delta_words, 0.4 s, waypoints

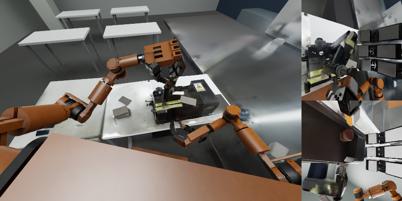R 183 688 298, -28 24 93, 79 61 8, 48, tips -133 -51 133, -149 -108 131, -125 -135 129, -102 -160 116. L 95 376 439, 7 99 7, 64 -10 76, 28, tips -132 65 124, -131 103 124, -99 122 123, -76 147 112. Base. Head 12 51. Camera 739, -2 79 61, 100 2 0

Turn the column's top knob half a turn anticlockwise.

R right 0 tipaway 0 close 1t500499499i501501500m500500500r499500500 L left 1 up 2 near 1 tipaway 0 open 22t500494505i486513504m480521505r481520504 B500500500 E499500
